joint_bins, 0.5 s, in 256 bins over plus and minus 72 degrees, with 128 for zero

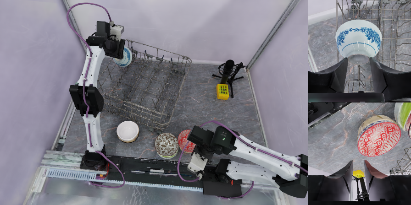R joints 67 58 53 -80 5 -88, 102 -186 143, 11 5 -99, 42 90 9, 26. L joints 0 123 132 -55 11 12, 541 282 240, 68 -18 -71, -27 -96 -1, 48. Camera -161 27 940, 51 4 -86, 9 -100 1

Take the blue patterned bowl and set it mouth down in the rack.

125 119 110 144 126 124 78 127 132 121 132 127 129 15
